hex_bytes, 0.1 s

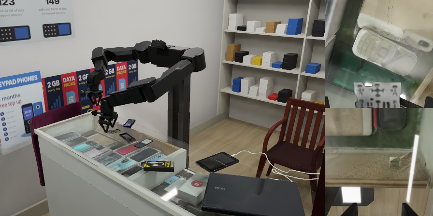R -439 671 1924, 0 100 0, -76 0 65, 35. L -316 746 1694, 0 100 1, 33 -1 94, 75. Base. Camera 772, 0 34 94, 100 0 0

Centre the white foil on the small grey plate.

800800800800800800A477FE80281C7FA7FB7FF3E4800800800
